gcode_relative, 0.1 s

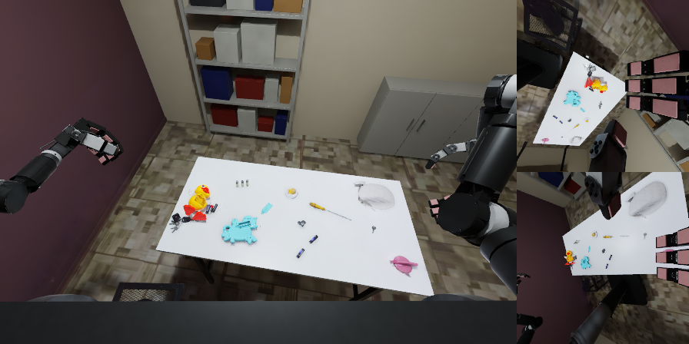R 559 -562 442, 62 -13 -77, -74 23 -63, 103, tips -35 86 166, 28 196 216, 26 224 193, 25 241 161. L 643 480 482, 65 -76 -4, -50 -46 73, 50, tips -24 -98 157, -28 -149 163, -34 -170 139, -32 -188 111. Base. Camera 111 2 1019, 64 0 -77, 0 -100 0

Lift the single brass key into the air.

T1 G91 G1 X0.0 Y0.0 Z0.0 A0.0 B0.0 C0.0 S102.2
T2 G91 G1 X0.0 Y0.0 Z0.0 A0.0 B0.0 C0.0 S49.4
M100 (base) 4.9 -0.4 0.1
